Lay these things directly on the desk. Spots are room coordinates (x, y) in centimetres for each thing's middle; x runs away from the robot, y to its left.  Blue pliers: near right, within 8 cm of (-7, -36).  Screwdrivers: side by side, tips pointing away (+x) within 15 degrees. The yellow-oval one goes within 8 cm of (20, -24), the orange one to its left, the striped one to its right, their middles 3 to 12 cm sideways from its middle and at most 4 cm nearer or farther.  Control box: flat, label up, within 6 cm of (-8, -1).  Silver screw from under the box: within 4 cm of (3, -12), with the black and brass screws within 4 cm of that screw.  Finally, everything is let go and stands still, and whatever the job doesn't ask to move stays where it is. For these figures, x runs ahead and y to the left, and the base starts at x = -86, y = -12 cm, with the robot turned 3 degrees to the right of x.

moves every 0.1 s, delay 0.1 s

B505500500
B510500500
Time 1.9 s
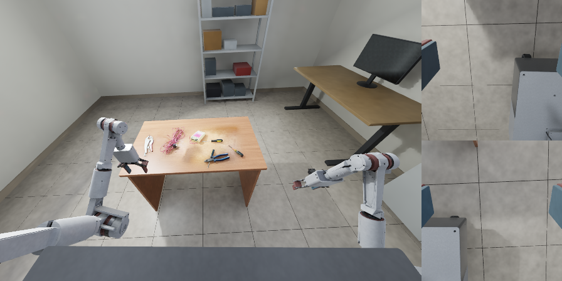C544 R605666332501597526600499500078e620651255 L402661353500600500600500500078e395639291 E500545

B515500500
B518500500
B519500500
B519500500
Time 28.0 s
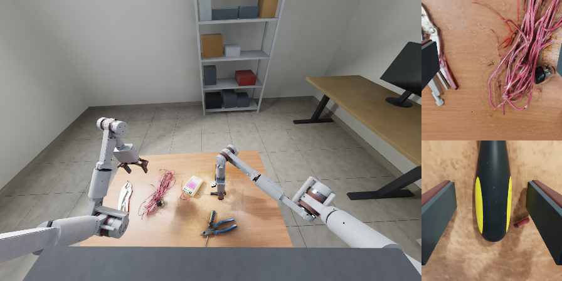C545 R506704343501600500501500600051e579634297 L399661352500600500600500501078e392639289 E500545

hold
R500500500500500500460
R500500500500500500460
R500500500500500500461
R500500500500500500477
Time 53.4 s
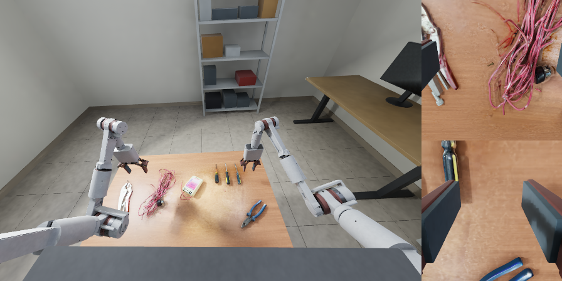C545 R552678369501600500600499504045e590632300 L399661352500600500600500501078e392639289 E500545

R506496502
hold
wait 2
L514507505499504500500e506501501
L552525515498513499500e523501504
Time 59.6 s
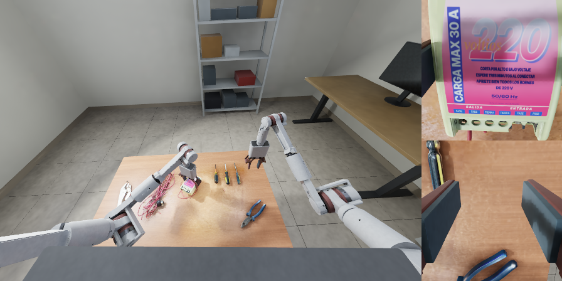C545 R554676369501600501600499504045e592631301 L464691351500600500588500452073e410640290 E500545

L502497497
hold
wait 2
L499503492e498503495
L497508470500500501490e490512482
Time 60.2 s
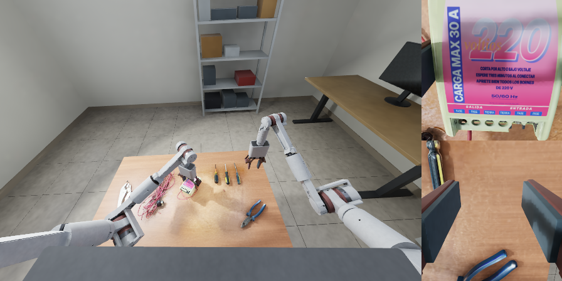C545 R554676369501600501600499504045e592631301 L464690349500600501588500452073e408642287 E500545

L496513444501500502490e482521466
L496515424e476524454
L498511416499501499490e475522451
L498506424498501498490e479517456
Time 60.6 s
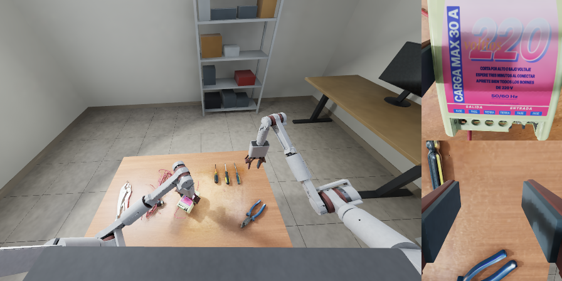C545 R554676369501600501600499504045e592631301 L463695320499600501588502453073e402649274 E500545

L499503449e487510471
L500501480e495503489
L500500496
hold
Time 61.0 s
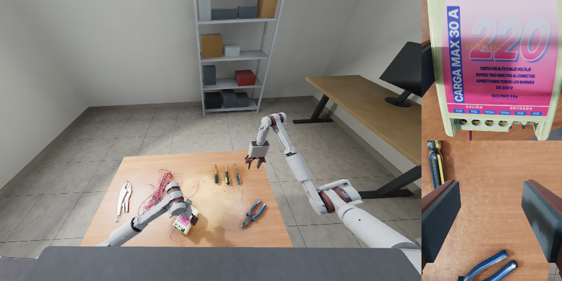C545 R554676369501600501600499504045e592631301 L462696307499600500588500452073e397653264 E500545

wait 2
L500508500e497501497
L500522501e492501493
L499524500e492501493
L498512499e495501496
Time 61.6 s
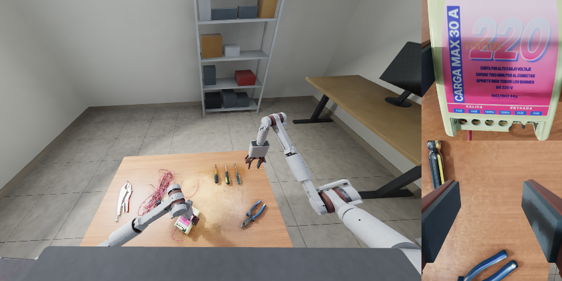C545 R554676369501600501600499504045e592631301 L463703308500600500588500452073e396653263 E500545

L499503499
hold
hold
hold
L500500500500500499514
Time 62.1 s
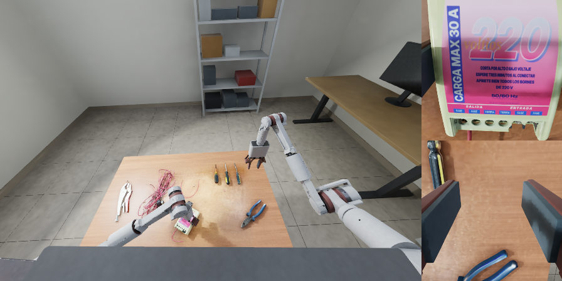C545 R554676369501600501600499504045e592631301 L463703307500600500588500452073e395653262 E500545

L500500500500500499506
L500500500500500500505
hold
hold
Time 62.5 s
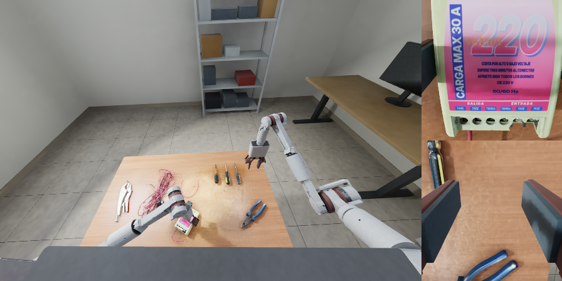C545 R554676369501600501600499504045e592631301 L462703308500600500588500452077e395653262 E500545

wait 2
L500490500
L500480500
L501475504e520502498
L501473506e525502498
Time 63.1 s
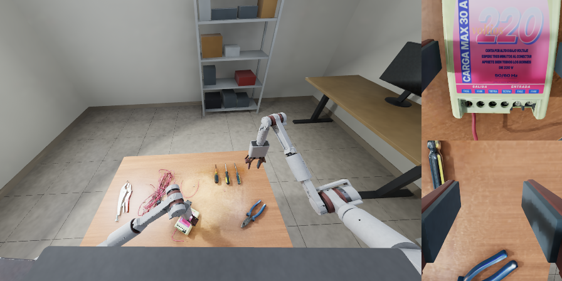C545 R554676369501600501600499504045e592631301 L462696308499600501587501452077e398653264 E500545

L503472515
L504471526
L503482518
L501495505e507499502
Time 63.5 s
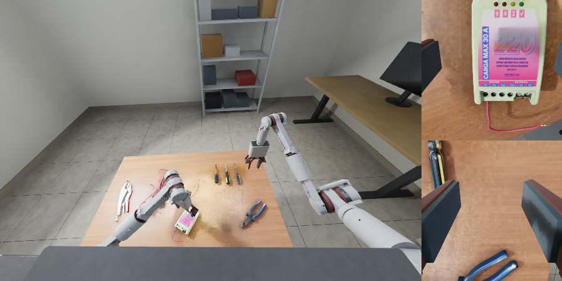C545 R554676369501600501600499504045e592631301 L463686315501600501588500452077e405652268 E500545

Le504501497
hold
hold
hold
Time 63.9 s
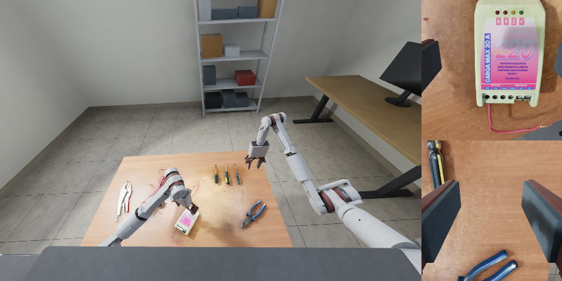C545 R554676369501600501600499504045e592631301 L463686315500600500588500452077e407651269 E500545

L501501507e503498505
L503503526500501501500e508494514
L504504548501500502500e515489525
L505504563e520485531
L505503568e522481535
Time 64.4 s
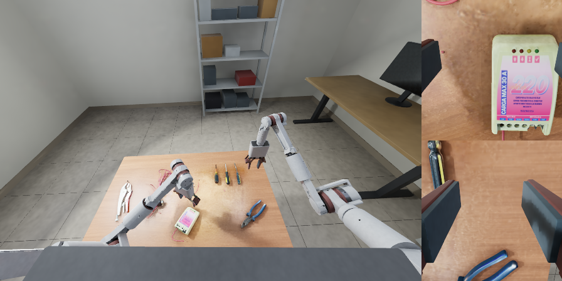C545 R554676369501600501600499504045e592631301 L464688333498600501587502451077e412647277 E500545

L504501565e522479534
L504499556500500499500e521479530
L504499542499500499500e517482524
L503499525499500499500e511488515
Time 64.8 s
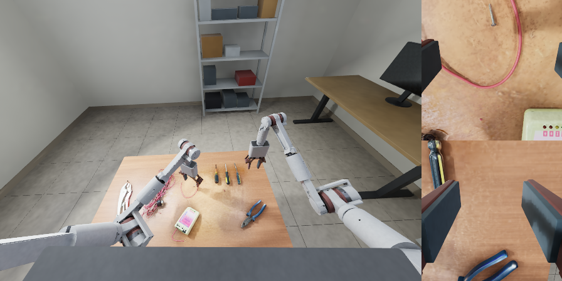C545 R554676369501600501600499504045e592631301 L466689356499600500587501451077e419640288 E500545

L502499509e504495506
hold
hold
hold
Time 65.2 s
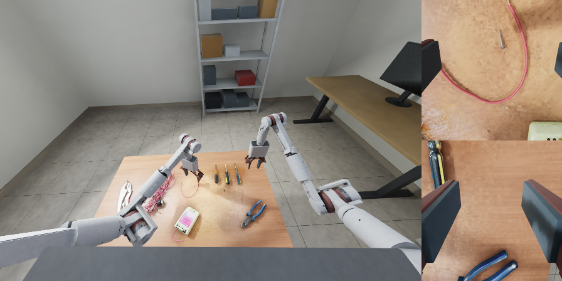C545 R554676369501600501600499504045e592631301 L466688359500600500587500451077e421638292 E500545

hold
L500500500500500500460
L500500500500500500460
L500500500500500500460
L500500500500500500475
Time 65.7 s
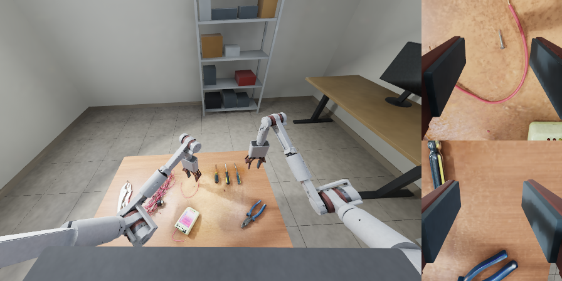C545 R554676369501600501600499504045e592631301 L466688359500600500587500451032e421638292 E500545

L500500500500500500490
hold
hold
hold
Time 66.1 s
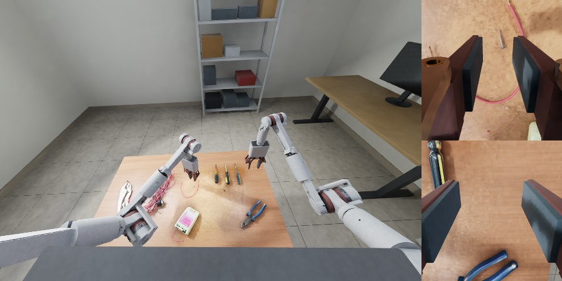C545 R554676369501600501600499504045e592631301 L466688359500600500587500451022e421639290 E500545

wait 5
L500508498500495500500e501503496
L499525493500483500500e503510484
L497537488499476500500e504515476
L498531488499481500500e503512480
L499513493500492500500e501506490
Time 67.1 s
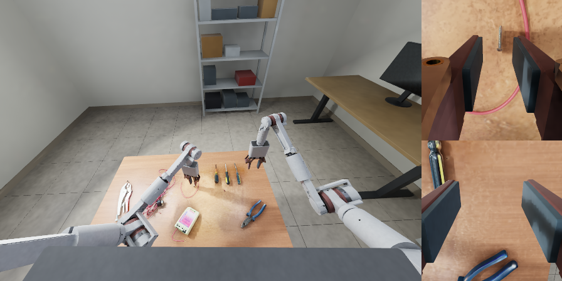C545 R554676369501600501600499504045e592631301 L466701355500600500597500478022e422642285 E500545

L500503498
hold
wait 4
L500501501
L500502501e488498508
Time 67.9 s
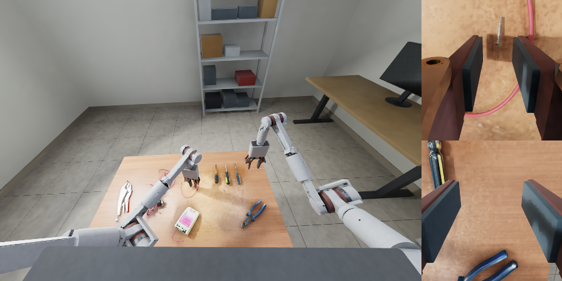C545 R554676369501600501600499504045e592631301 L466702355500600500598500479022e422643284 E500545

L500502501e485497510
L498502502
L499502502
L500502501
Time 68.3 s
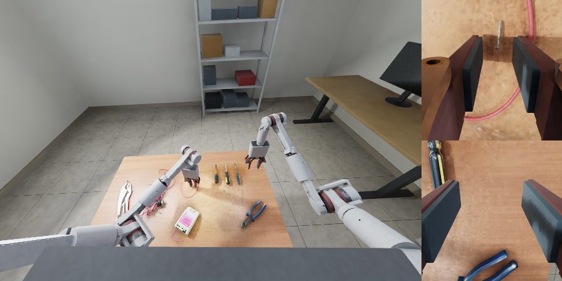C545 R554676369501600501600499504045e592631301 L466702356500600500598500479022e418642286 E500545

L500502501e489497507
L500503501e487497508
L497503501
L499502500
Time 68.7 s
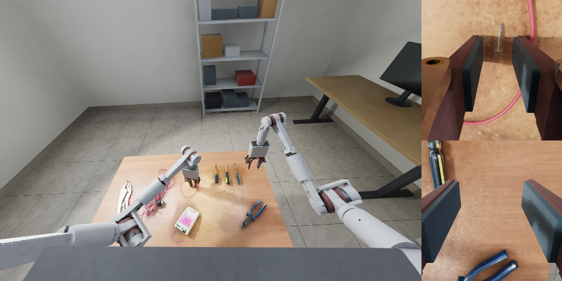C545 R554676369501600501600499504045e592631301 L466703356500600500598500479022e416641288 E500545

L500502500
L500503500e492498505
L500503500e491497506
L498502501
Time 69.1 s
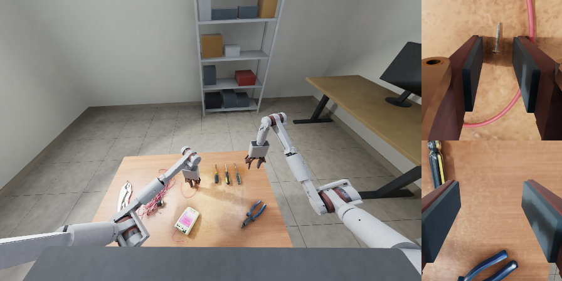C545 R554676369501600501600499504045e592631301 L466704356500600500598500479022e414641288 E500545

L499502501
L500500500
L500500500
hold
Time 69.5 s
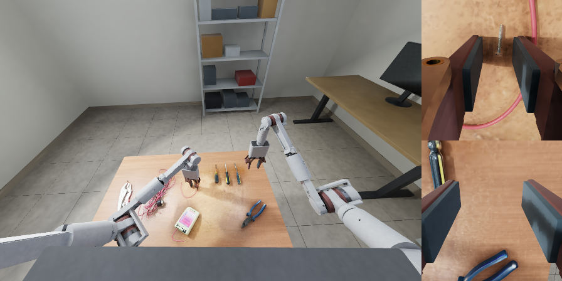C545 R554676369501600501600499504045e592631301 L466704356500600500598500479022e413641289 E500545

hold
L500500500500500500478
L500500500500500500478
L500501500500500500489
hold
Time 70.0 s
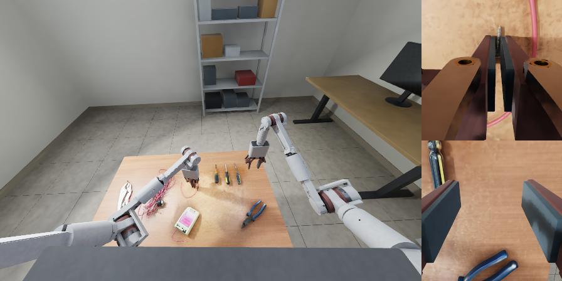C545 R554676369501600501600499504045e592631301 L466704356500600500598500479004e413641289 E500545

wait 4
L500492499
L501484499
L508479494500491500497
L514477488500483500497
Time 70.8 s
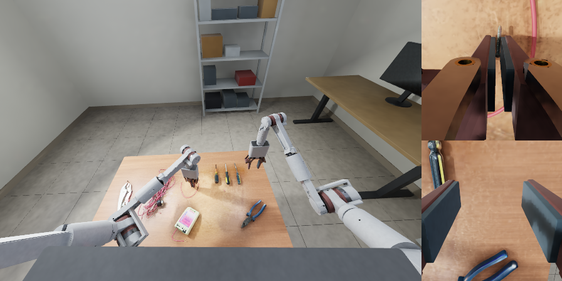C545 R554676369501600501600499504045e592631301 L466699355499600500599501486004e414641289 E500545

L511487492500491499497e505500499
L504498498e496499503
L499500501
hold
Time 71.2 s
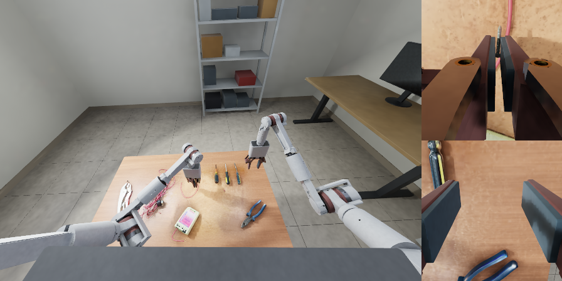C545 R554676369501600501600499504045e592631301 L470696352501600500600499493004e417641289 E500545

hold
L501500498500498500497e501501499
L506501494500495500497e502501498
L512503489500491500497e505502496
L517504485500488501497e507503494
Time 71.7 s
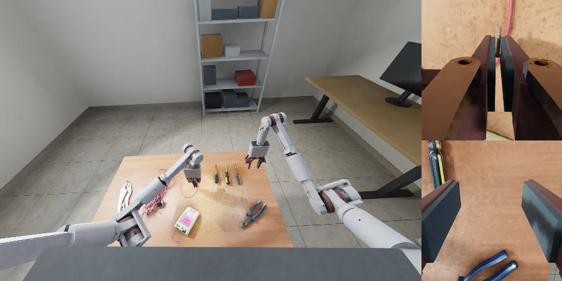C545 R554676369501600501600499504045e592631301 L472696351500600500600500502004e417641288 E500545

L521504481500486500497e508503494
L523504479500484500497e508504492
L523505478500484500497e509504492
L523504477500484500497e509504492
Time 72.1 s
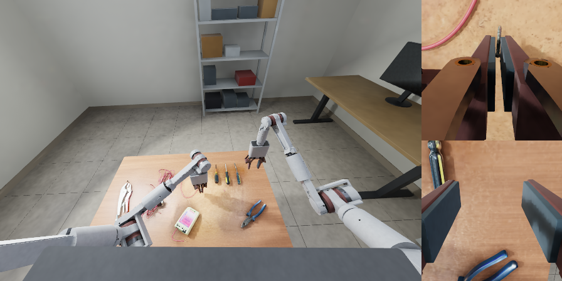C545 R554676369501600501600499504045e592631301 L481698342500600500596500527004e421642285 E500545

L520503478500485500497e508503492
L518502482500488499497e507503493
L514501486500491499497e505502495
L508501491500495500497e504501498
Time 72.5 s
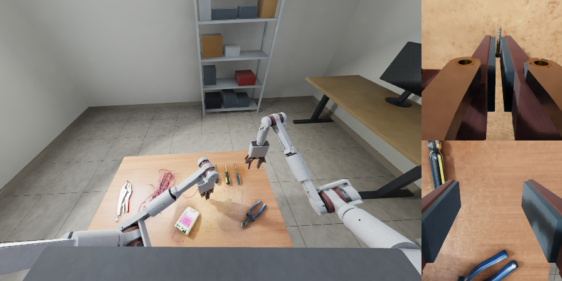C545 R554676369501600501600499504045e592631301 L488699334500600500589500545004e423643282 E500545

L503500497e502500499
hold
hold
hold
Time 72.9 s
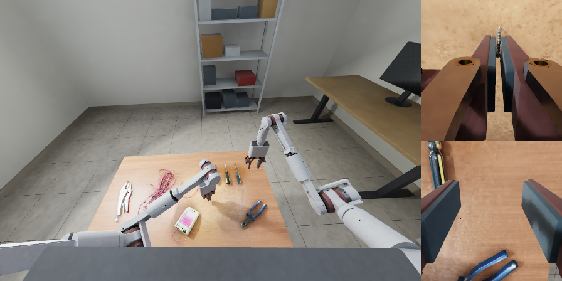C545 R554676369501600501600499504045e592631301 L489699334500600500589499546004e424644282 E500545

hold
L500506500e500501499
L500517500e498502497
L500518499e498502497
L499509499e499501498
L499502500
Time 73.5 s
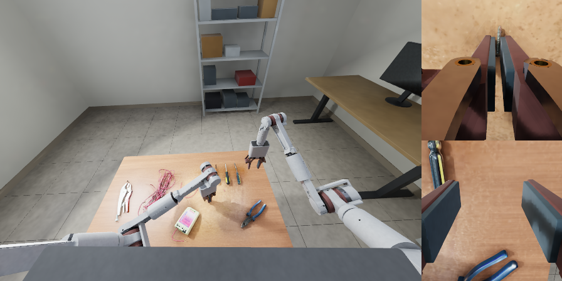C545 R554676369501600501600499504045e592631301 L490704334501600500589499547004e424644281 E500545

hold
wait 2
L500500500500500500521
L500500500500500500521
L500500500500500500516
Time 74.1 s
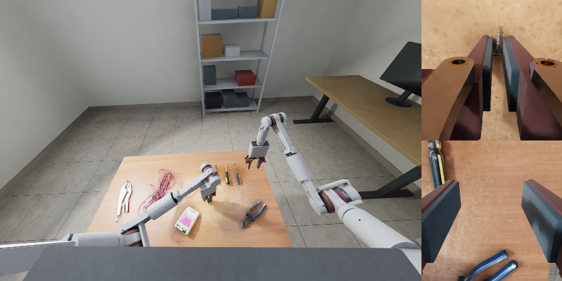C545 R554676369501600501600499504045e592631301 L490704334501600500589499546021e423644281 E500545

hold
hold
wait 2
L499490500
L497480500
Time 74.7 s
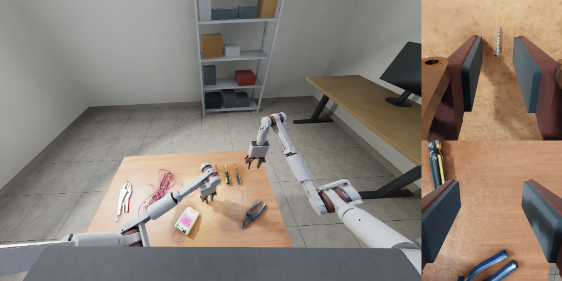C545 R554676369501600501600499504045e592631301 L489703333500600500589500546023e423644281 E500545

L489474501500491500500
L481472501500483500500
L476471500500481499500
L472471500500481500500e488501502
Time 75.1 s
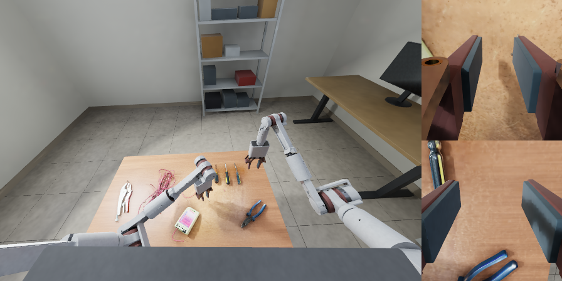C545 R554676369501600501600499504045e592631301 L482690333500600500577500563023e423644281 E500545

L485484500500490500500e489499505
L496496501
hold
hold
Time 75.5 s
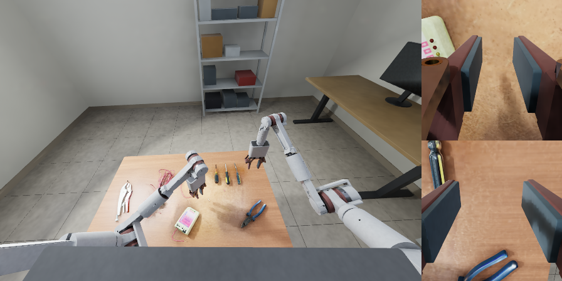C545 R554676369501600501600499504045e592631301 L477686334500600500571500571023e419645280 E500545

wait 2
L493502501500499499500e495502498
L470507503498495499500e483506492
L441513505496490499500e469511485
L417515506496486498500e457513477
L398513503497484498500e450512471
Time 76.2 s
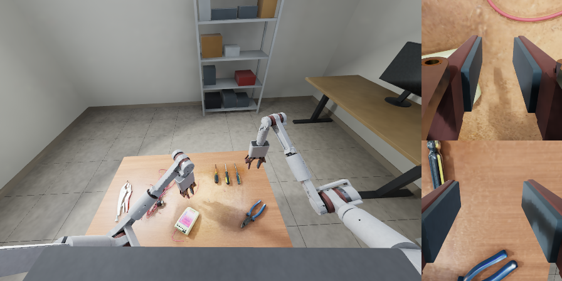C545 R554676369501600501600499504045e592631301 L455690336503600496562501579023e408648274 E500545

L388507499499484500500e447509468
L387500496502484502500e449505469
L399493493503487503500e455501471
L421490492503490504500e465499478
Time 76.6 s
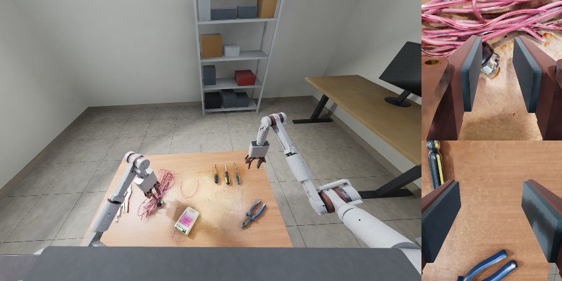C545 R554676369501600501600499504045e592631301 L408691334503600498543500590023e389651263 E500545

L452493494502494503500e479499486
L481497497e492499494
L496500499
hold
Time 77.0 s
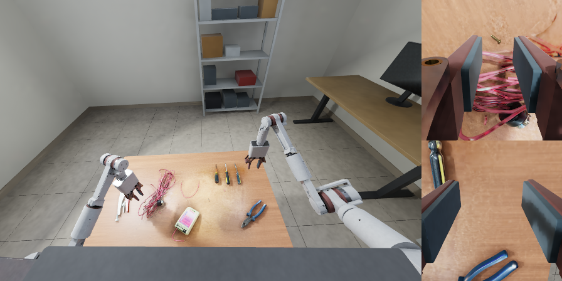C545 R554676369501600501600499504045e592631301 L396689333500600500538500593023e380651258 E500545

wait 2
L500507502501505500500e492499497
L498524505501515500500e473494492
L496537502500521500500e460490490
L494532496499517501500e468490492
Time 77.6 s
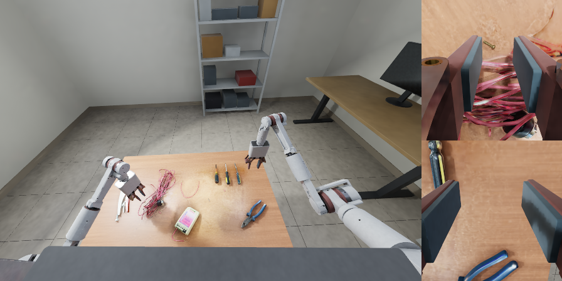C545 R554676369501600501600499504045e592631301 L396698335501600502555498583023e375649256 E500545

L495514496499507501500e486495497
L498503498
hold
hold
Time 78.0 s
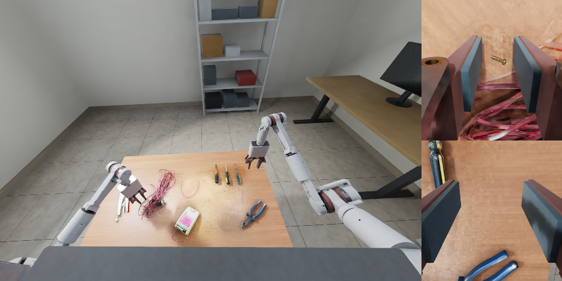C545 R554676369501600501600499504045e592631301 L395702333500600501561499579023e368647255 E500545

hold
L501501500
hold
L501502499
L502502499
L502502500
hold
L501501500
L501502500
L501503500
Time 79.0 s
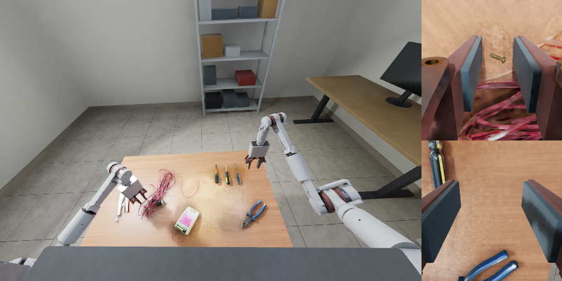C545 R554676369501600501600499504045e592631301 L396703333500600501561499579023e369648254 E500545

L501503499e507503499
L501502499e507503499
L502502500
L500503500
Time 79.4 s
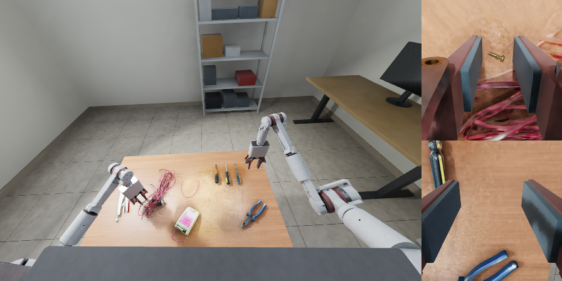C545 R554676369501600501600499504045e592631301 L396704333500600501561499579023e370648253 E500545

L500503500
L501502500
L500500500
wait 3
L501501500500500500476
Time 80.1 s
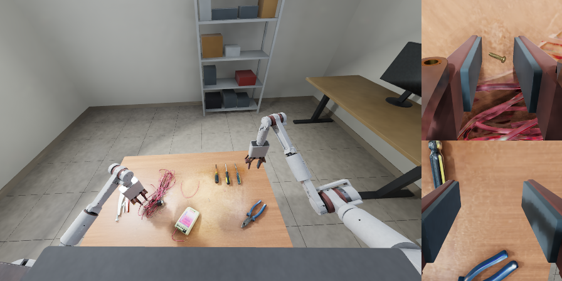C545 R554676369501600501600499504045e592631301 L396704333500600501561499579024e370648253 E500545

L501501500500500500476
L500500500500500500487
L500499499500500500489
L500500499500500500489
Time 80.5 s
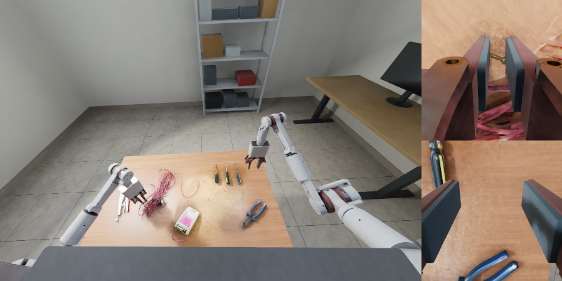C545 R554676369501600501600499504045e592631301 L396704333500600501561499579011e370648254 E500545

L500501500500500500489
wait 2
L499494500
L498488501
L499480502
L500474502
L503472503
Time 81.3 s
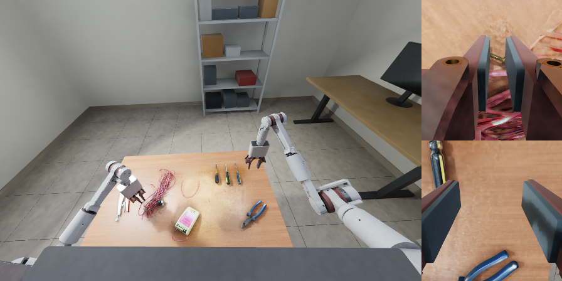C545 R554676369501600501600499504045e592631301 L396697332500600500561500579011e371648256 E500545

L506471503
L516471502
L524472502
L516484502e517502512
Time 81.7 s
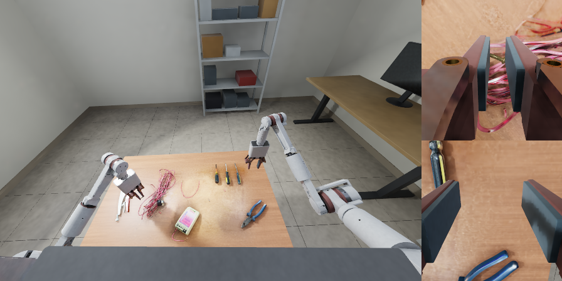C545 R554676369501600501600499504045e592631301 L402684332500600500561500580011e373647262 E500545

L505496502e509502503
hold
hold
hold
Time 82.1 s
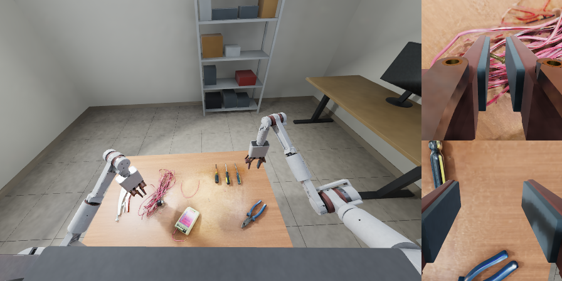C545 R554676369501600501600499504045e592631301 L403683333500600501561499579011e378648265 E500545

L510503503499500499490e504500504
L536509508498499498490e516501513
L567515513497499497490e532501524
L593516515497500496490e544498533
L609512513497501498490e552493539
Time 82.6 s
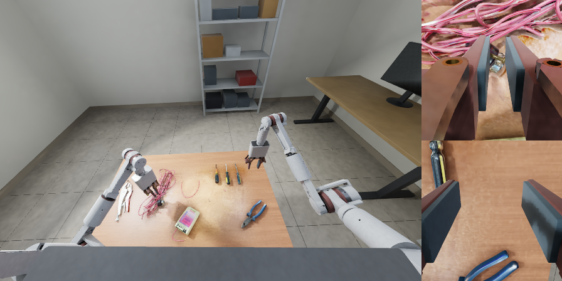C545 R554676369501600501600499504045e592631301 L429689338505600496559500581011e389647273 E500545

L613506509e557487541
L606500505502502502490e556483537
L590497502504502504490e550481531
L569495500504502503490e540482524
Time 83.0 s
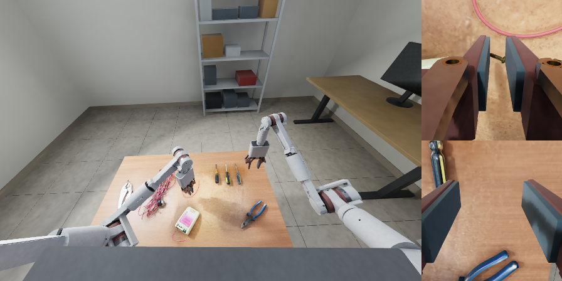C545 R554676369501600501600499504045e593631301 L474691340502600497560501580011e409642287 E500545

L540495500503501502490e524488514
L514497500e509495505
L503499500
hold
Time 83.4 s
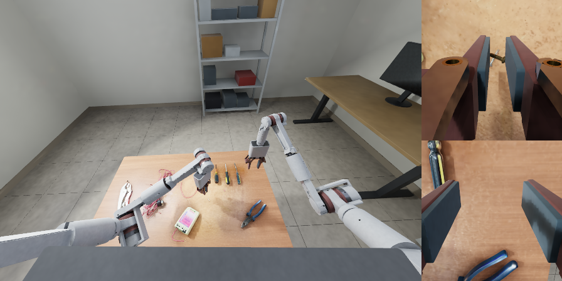C545 R554676369501600501600499504045e592631301 L484689340500600500561500579011e418639291 E500545

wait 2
L501515501e500505493
L501544501e503513480
L499550498e503515477
L498525496e501508488
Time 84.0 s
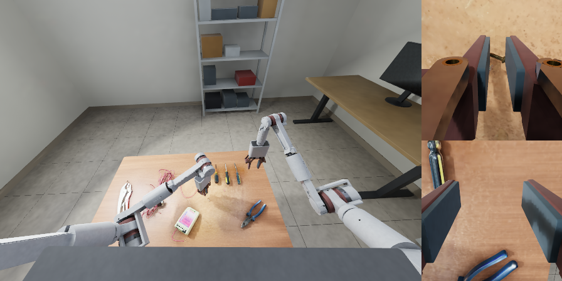C545 R554676369501600501600499504045e592631301 L484704340500600500561500579011e418641288 E500545

L499505497
L500509500e500503496
L499503499
hold
